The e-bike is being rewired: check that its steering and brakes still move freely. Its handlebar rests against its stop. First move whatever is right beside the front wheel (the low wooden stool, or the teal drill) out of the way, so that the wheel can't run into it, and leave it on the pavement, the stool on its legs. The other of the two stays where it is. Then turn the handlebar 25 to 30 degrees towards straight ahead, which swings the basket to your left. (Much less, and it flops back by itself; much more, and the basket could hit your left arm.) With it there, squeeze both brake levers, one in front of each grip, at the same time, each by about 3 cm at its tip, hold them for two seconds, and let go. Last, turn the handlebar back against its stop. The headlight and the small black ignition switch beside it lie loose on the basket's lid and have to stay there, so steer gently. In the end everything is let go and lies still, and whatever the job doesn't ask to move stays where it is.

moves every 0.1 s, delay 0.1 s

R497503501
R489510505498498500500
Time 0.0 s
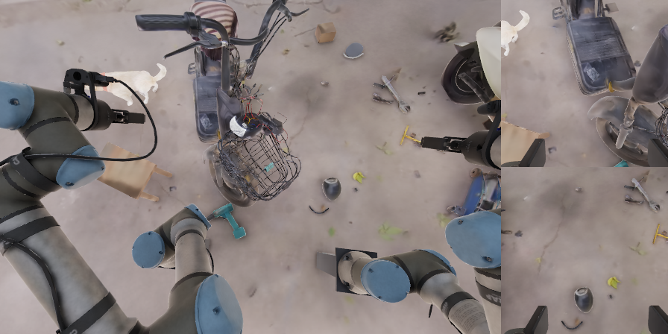C572 R619643313505587549600500491087 L403641333506587549599500489087

R477521511496495499500
R464532515493493498500
R452543516491491497500
R440551515489489496500
R431559510488487495500
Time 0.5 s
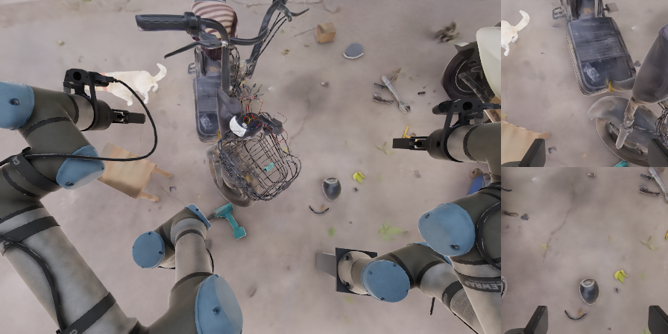C572 R605656318503591541600497500087 L403641333506587549599500489087

R423565503488486493500
R420571493488485491500
R419573483489483488500
R422574472490482486500
R427573462492482485500
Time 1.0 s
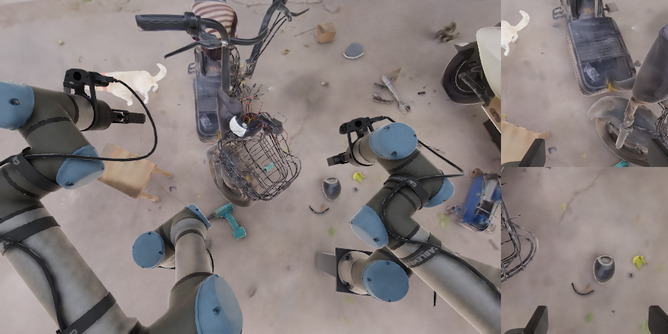C572 R570687315508596525595485526087 L403641333506587549599500489087

R435572454494482484500
R444568449496481483500
R455563446499480483500
R465558446501481483500
R475552448503481484500
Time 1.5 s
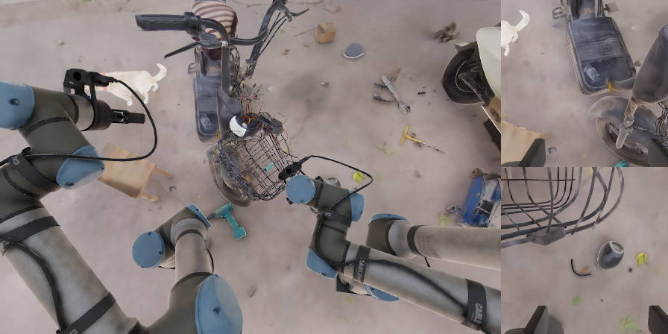C572 R543718293527593524576464554087 L403641333506587549599500489087

R484545453504483485500
R491539458505483487500
R496532465506485489500
R498526472506486491500
R500519479505489493500
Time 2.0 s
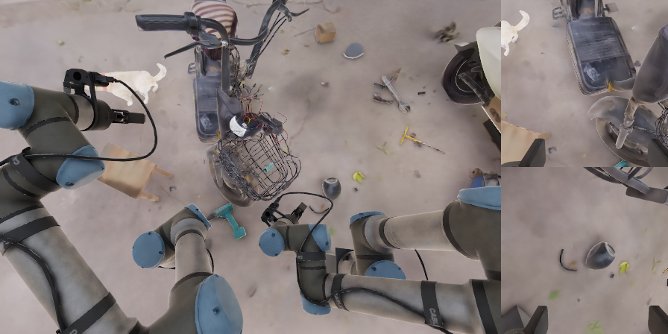C572 R538737273538584539550446568087 L403641333506587549599500489087

R501514485504492495500
R501508491502495497500
R500503496
R500501499
hold
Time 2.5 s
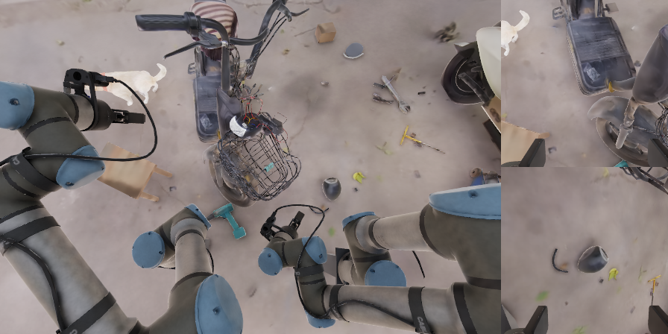C572 R538742268538580547540440569087 L403641333506587549599500489087

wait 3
R497501500500501501500
R488505498500501502500
R475510497500502504500
R461517494499503507500
R449523494498504509500
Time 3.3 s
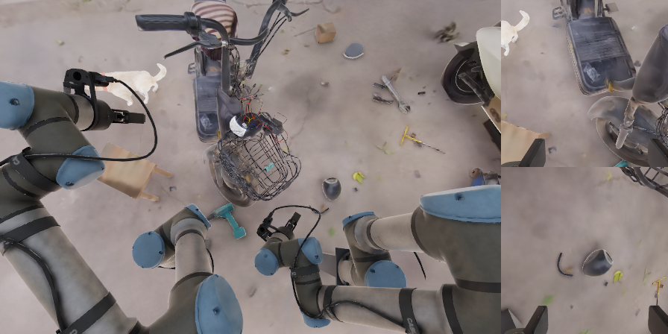C572 R532744267536581546543442569087 L403641333506587549599500489087

R440531493498504511500
R432538494498505512500
R428546495498505514500
R424553497497506515500
R425560499497506515500
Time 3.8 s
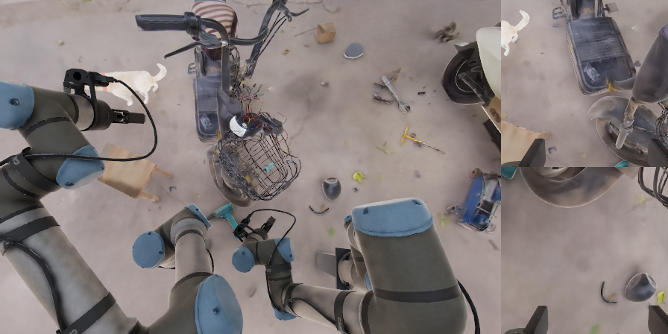C572 R503761264523588541558454568087 L403641333506587549599500489087

R427566502497507516500
R433571504497506516500
R440574506497506516500
R448576508497506515500
R457575510498506515500
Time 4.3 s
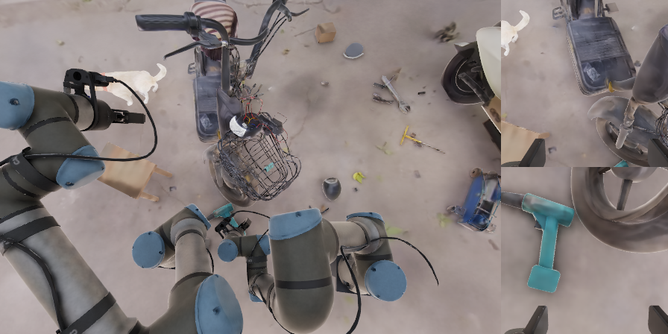C572 R472792264503594534573474563087 L403641333506587549599500489087

R466572511498506514500
R475567511498505514500
R482560511498505512500
R490552510499504510500
R494542508499503508500
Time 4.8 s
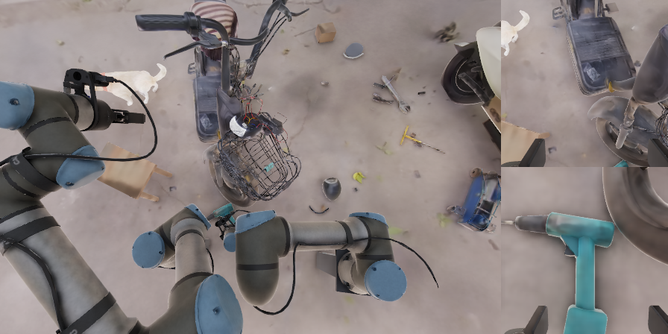C572 R458823269486594532581493558087 L403641333506587549599500489087

R498532506499502506500
R499519504499501504500
R499508502
R499502501
hold
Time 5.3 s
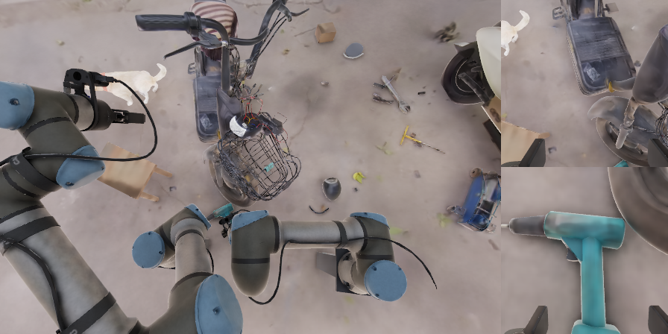C572 R457834270479593531583500556087 L403641333506587549599500489087

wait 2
R500506502500500500494
R499512504500500500494
R498516505500500500494
R497515505
R497515504
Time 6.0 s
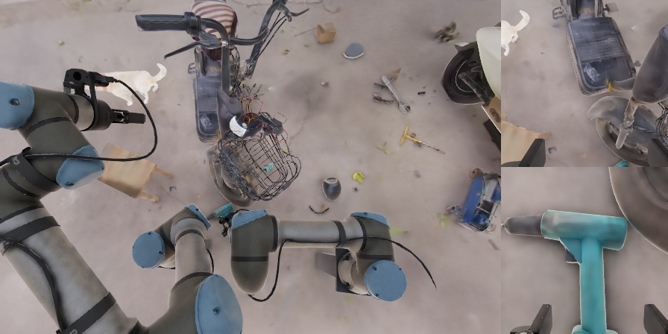C572 R456838272479593531583500556081 L403641333506587549599500489087

R497515504
R497515504501499500494
R497515505501499500494
R497515505501500500494
R497515505
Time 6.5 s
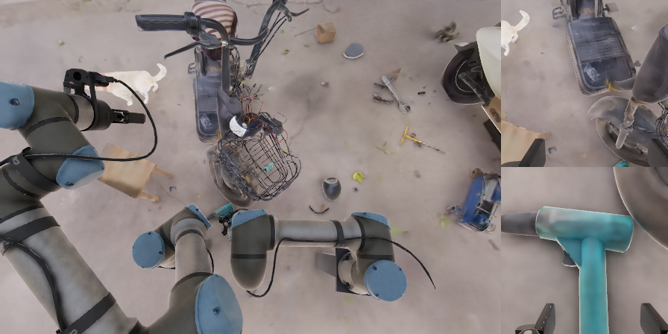C572 R455845273479593531583499556076 L403641333506587549599500489087

R497515505
R498515505
R498515505
R498515505
R497515505
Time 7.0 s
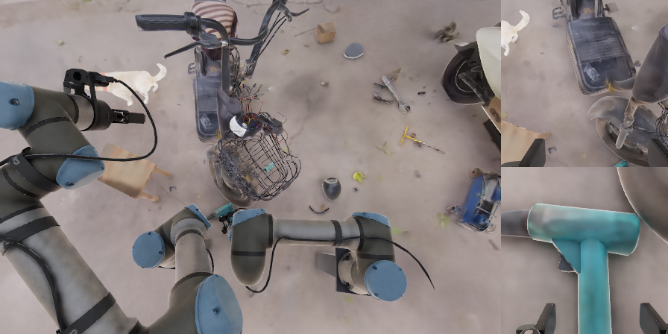C572 R454852276479593532583499556076 L403641333506587549599500489087

R497516505
R497516505
R497515505
R497515505500499500494
R497515505500499500494
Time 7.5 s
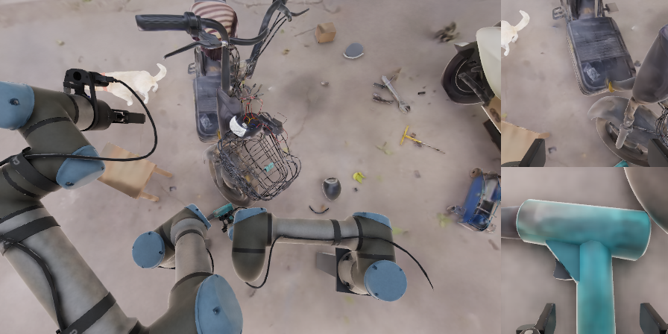C572 R452858278479593532583499556076 L403641333506587549599500489087

R498510504500499500460
R499504502500500500460
R500500500500500500460
R500500500500500500460
R500500500500500500462
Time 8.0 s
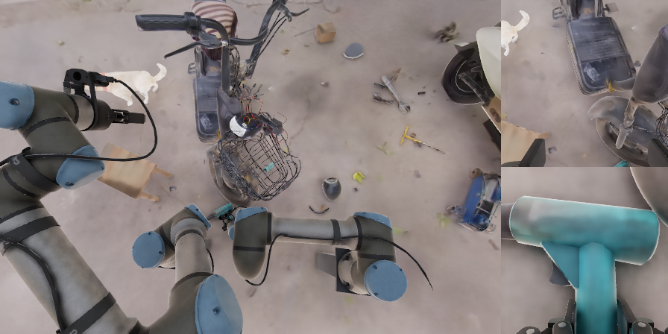C572 R452862279479593531582499557037 L403641333506587549599500489087

R500500500500500500464
R500500500500500500464
R500500500500500500464
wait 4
R500498499
R500496498
R499491491500502500490
R497487484500504501490
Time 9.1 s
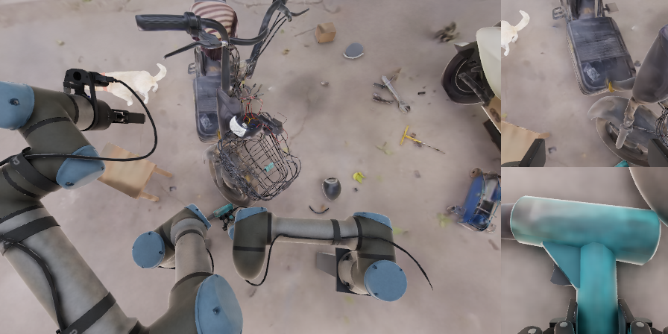C572 R452861278480593531582499557036 L403641333506587549599500489087

R497479474500511501490
R501475469500516501490
R506470465500520501490
R511470465500521501490
R517470469500521501490
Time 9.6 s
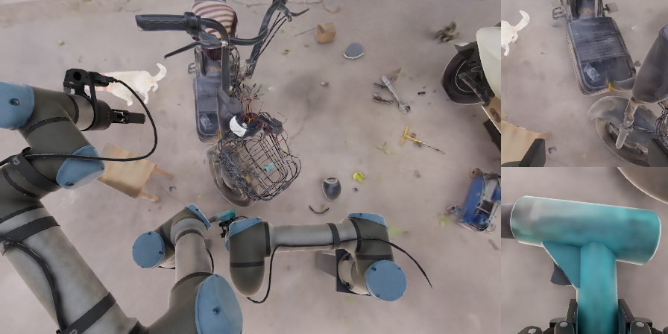C572 R455852266487593535593499538036 L403641333506587549599500489087

R519470473500522501490
R523471478500520501490
R524472479500520501490
R515482488500512500490
R504491494500505500490
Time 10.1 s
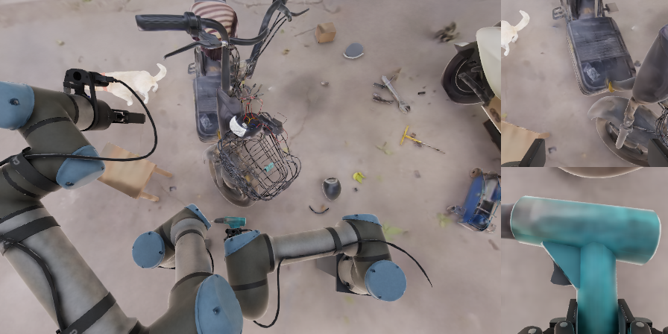C572 R466840255498593538600499506036 L403641333506587549599500489087

R497498499
R497498499
R497498500
R497498500
R498498500
R498499500
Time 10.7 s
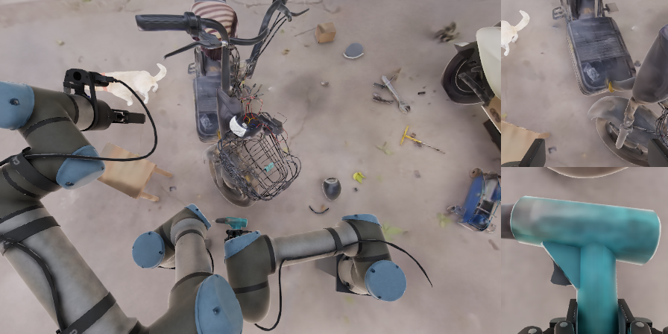C572 R466839255499593537600499504036 L403641333506587549599500489087

hold
hold
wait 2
R507504489
R527513462499501500490
R554523433499502500490
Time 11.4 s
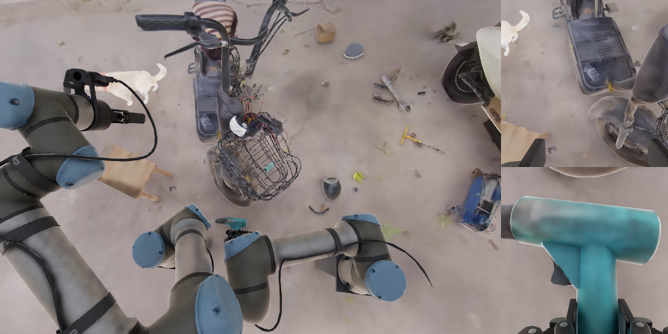C572 R467840252499593537600500504036 L403641333506587549599500489087

R578527420499503500490
R586522428500503500490
R579514448501503500490
R555507471
R526503489
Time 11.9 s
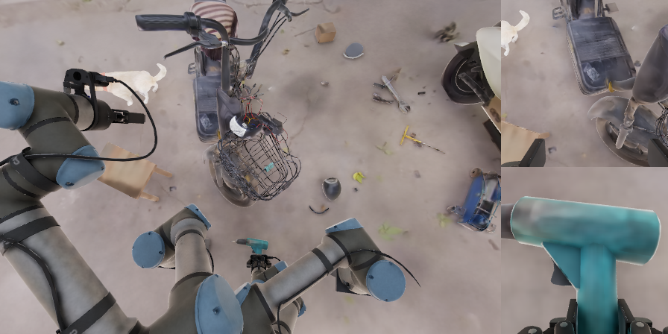C572 R500848223500593537600500500036 L403641333506587549599500489087

R508501498
R502501500
R502501501
R502501501
R502501501
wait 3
R501506500
R501512500
R500516500
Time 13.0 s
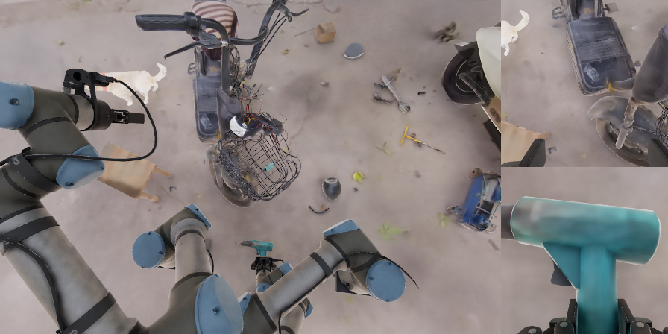C572 R504850222500593538600500500036 L403641333506587549599500489087

R499516499
R500516499
R500517500500501500490
R500513500
R499511500
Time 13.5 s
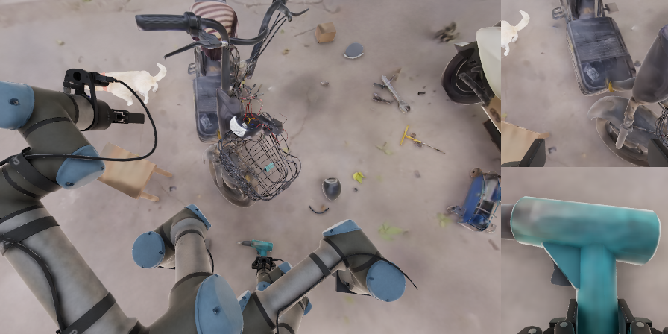C572 R504857222500593538600500499036 L403641333506587549599500489087

R500509500
R500508500
R500506500
R500503500500500499532
R500502500500500500532
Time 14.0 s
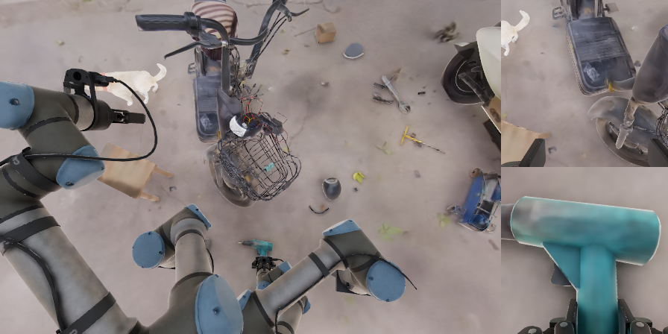C572 R504861222501593538600500499036 L403641333506587549599500489087

R500500500500500500532
R499500499500500500526
R500500500500500499513
hold
hold
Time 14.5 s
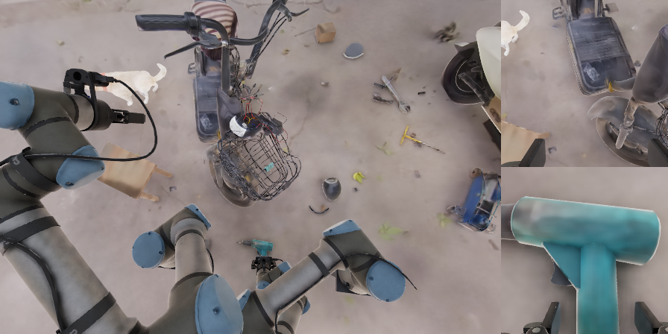C572 R504861222501593538600499499068 L403641333506587549599500489087

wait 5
R500482493
R500464485
R500447480500500500518
R500444480500500500518
R498441492501496501519
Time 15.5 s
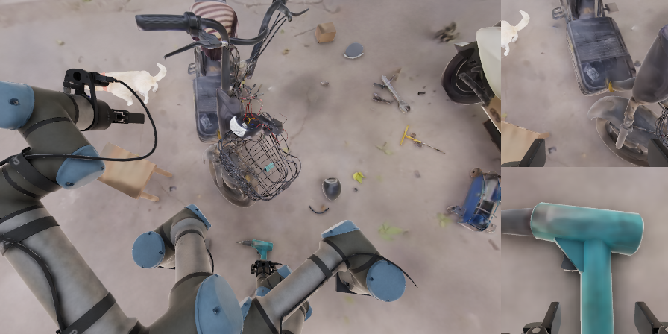C572 R504848217501593537600499499074 L403641333506587549599500489087

R496440504503491502507
R494441516504488502500
R493441518504488502500
R493442520504488502500
R494441520504488502500
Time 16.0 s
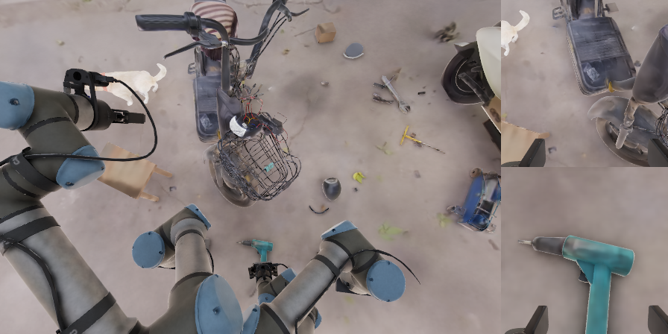C572 R502821220493591541599501513087 L403641333506587549599500489087

R493441520504488502500
R493441520504488502500
R493442521505487502500
R494441521505487502500
R494441521504488502500
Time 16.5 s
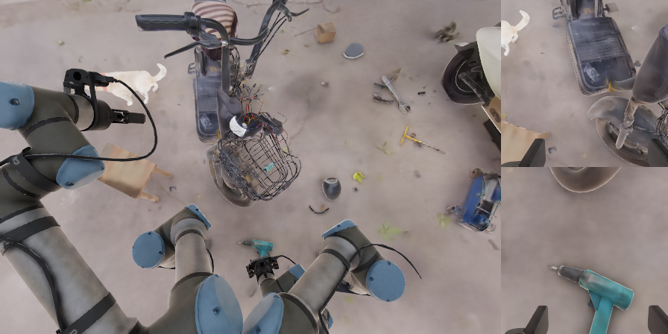C572 R498794229482588544594503533087 L403641333506587549599500489087

R494441520504488502500
R494442520504488502500
R494442520504488502500
R494441521504488502500
R494441521504488502500
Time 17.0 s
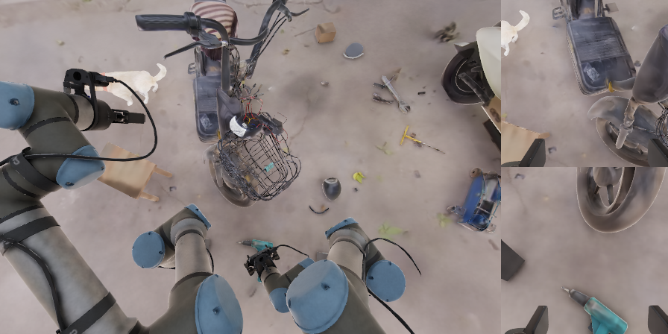C572 R495767238470584545586504551087 L403641333506587549599500489087

R493441520505488502500
R493442520504488501500
R494442520504488501500
R494442521504488502500
R493442519504488502500
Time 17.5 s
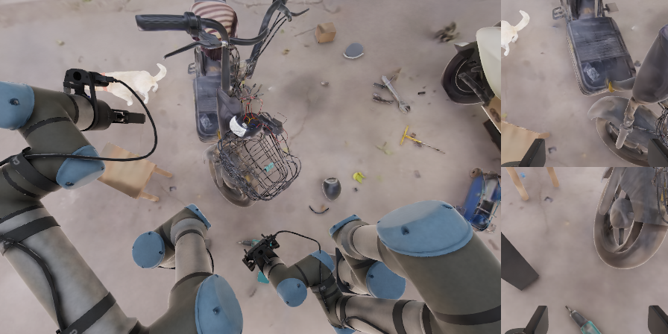C572 R492740247459580543575502567087 L403641333506587549599500489087

R493441520504488502500
R493441519504488502500
R494442520504488502500
R493442519504488502500
R493442520504488502500
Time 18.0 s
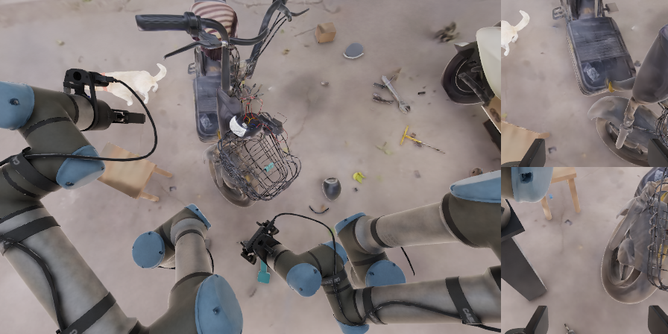C572 R488713256448576539560500580087 L403641333506587549599500489087

R493441519504488502500
R494442519504488502500
R496463512503492501500
R498485505501497500500
hold
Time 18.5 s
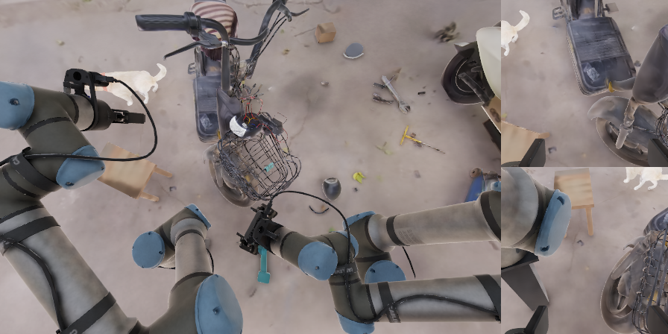C572 R486690263440572534546497589087 L403641333506587549599500489087

hold
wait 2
R499500502
R498497508499501501500
R495491516497503503500
R492485526495505505500
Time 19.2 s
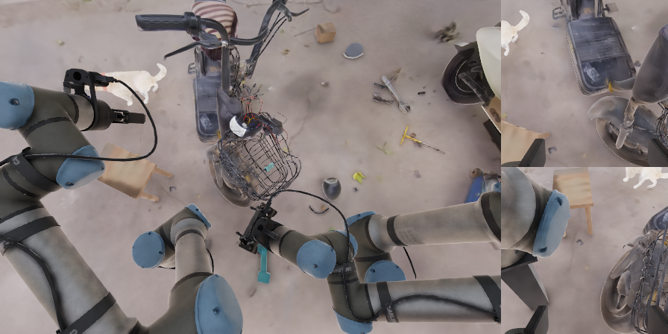C572 R485689265440573534547498588087 L403641333506587549599500489087

R489480536494507506500
R489476547494509508500
R490471558494510510500
R493467570494510512500
R498463581495510513500
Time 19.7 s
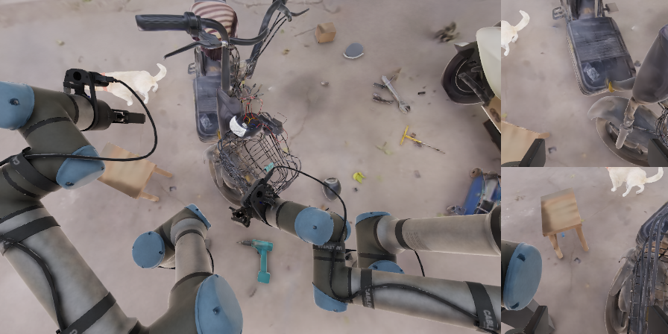C572 R480679285436568535558512581087 L403641333506587549599500489087

R506461592497510514500
R516458600500511515500
R528457607502511515500
R541456610505511515500
R555457610507510514500
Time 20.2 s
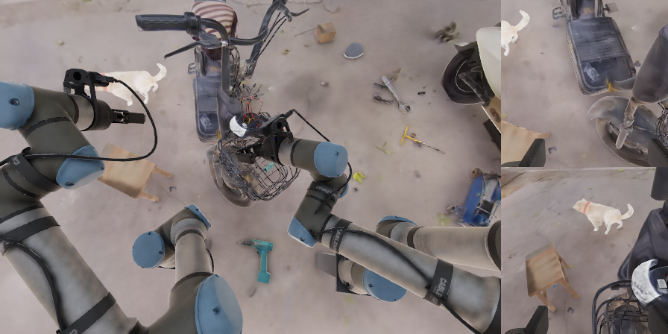C572 R486660329428553545565529570087 L403641333506587549599500489087

R568459606509510513500
R580462600511510512500
R588465590512510510500
R593469578513509507500
R593473565513508505500
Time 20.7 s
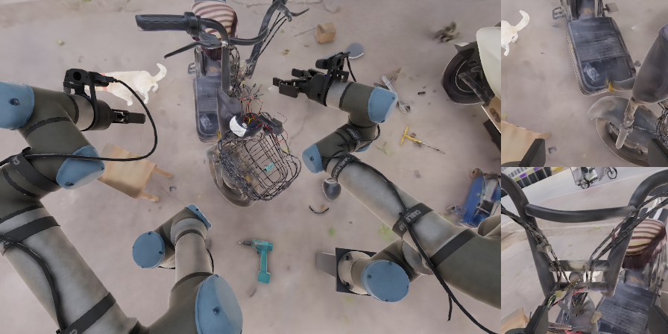C572 R519641375429530563570531564087 L403641333506587549599500489087

R589478552512507504500
R581483540511506503500
R568487529509505501500
R552491520507504500500
R531495511504503500500
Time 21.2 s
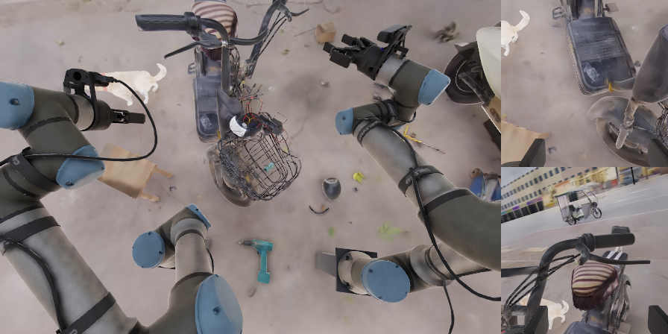C572 R556632397434515574575524562087 L403641333506587549599500489087

R514498505
R503500501
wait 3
L500497501500501501500
L501490502499504503500
L502478505498508506500
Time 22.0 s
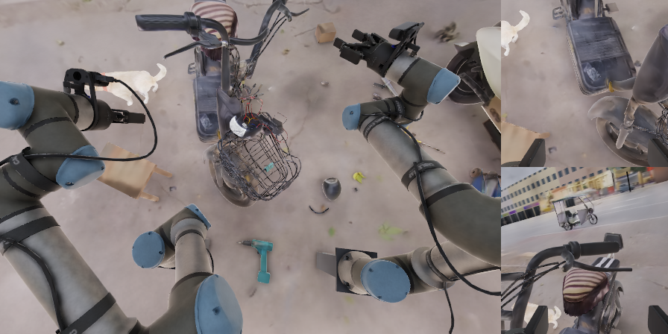C572 R561631399436513576576523561087 L403640334505587548599501488087

L504467507497512508500
L506457510497515511500
L508450512496518513500
L510444515496520516500
L513441518495522517500
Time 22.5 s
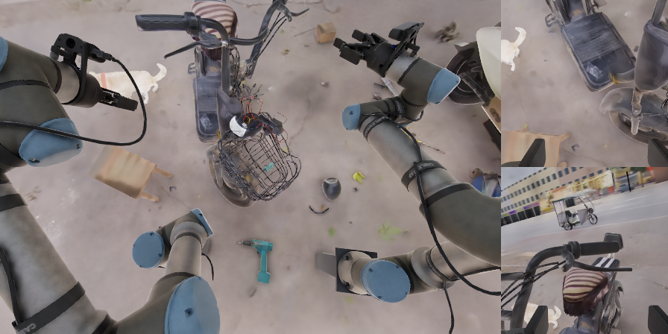C572 R561632399436513576576523561087 L405623338501590543593515466087

L516440519496523518500
L519441520496524518500
L522443520497525518500
L524446520497525518500
L526451519497523518500
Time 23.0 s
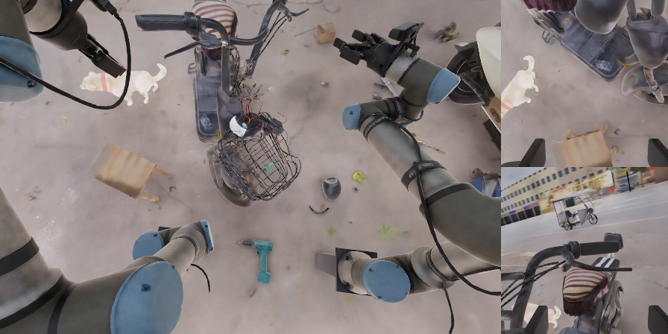C572 R561632399436513576576523561087 L413595347490592539567535434087

L527456517498521517500
L527462515498519515500
L524469512499517513500
L521475509499514511500
L516483506499511509500
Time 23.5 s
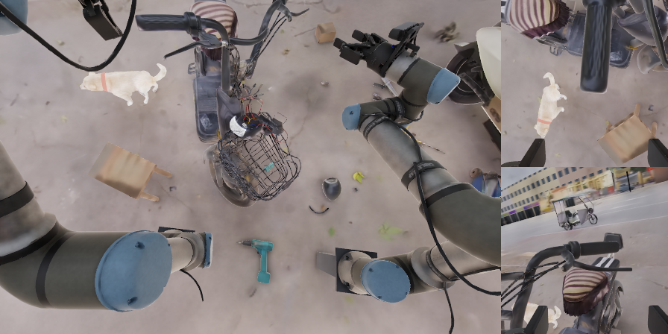C572 R561632399436513576576523561087 L425577354480589540533545417087

L511489503499507505500
L505496501500503502500
hold
hold
hold
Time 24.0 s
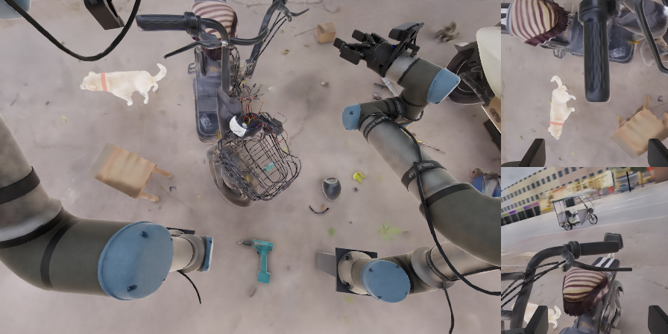C572 R561632399436513576576523561087 L428573355478588541523546414087

hold
L503504503500500500489
L506508505500499500489
L508512507500499500490
L509512507
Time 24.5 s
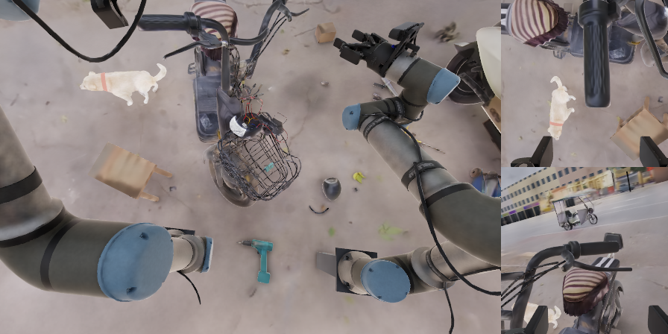C572 R561632399436513576576523561087 L430575356478588541524546414076

L509512508
L508511507
L507511507500500500488
L507512507500500500488
L508512507500500500489
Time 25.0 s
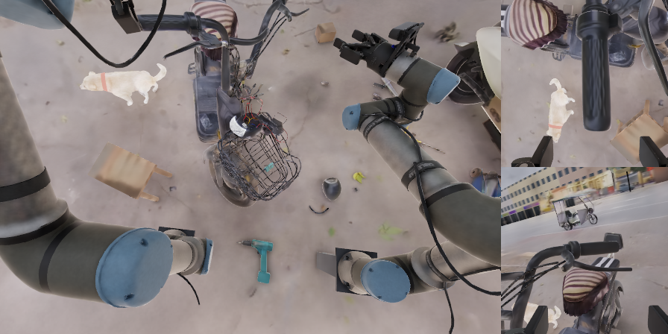C572 R561632399436513576576523561087 L433580360478588541524546414070

L508513508
L507512508
L506512507
L503513507500499501494
L501514507500499501494
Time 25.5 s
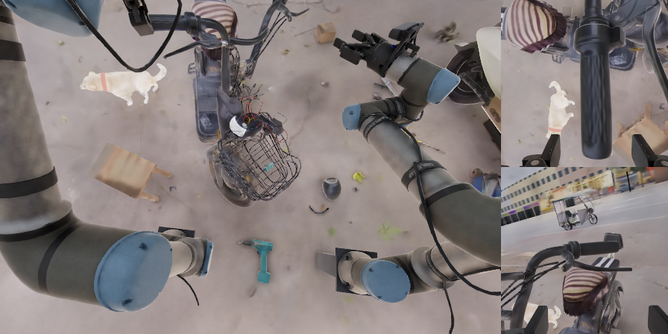C572 R561632399436513576576523561087 L436586363478588541524546415065

L498514507500500500494
L498515507
L497515507
L498513507
L498508504500500500460
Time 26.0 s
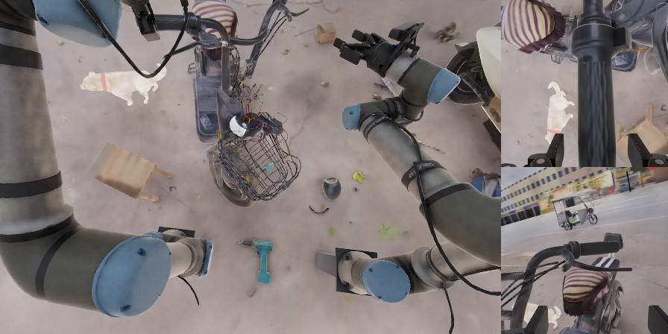C572 R561632399436513576576523561087 L436593366477588541524546415059

L499503502500500500460
L499500500500500500460
L500500500500500500461
L500500500500500500464
L500500500500500500464
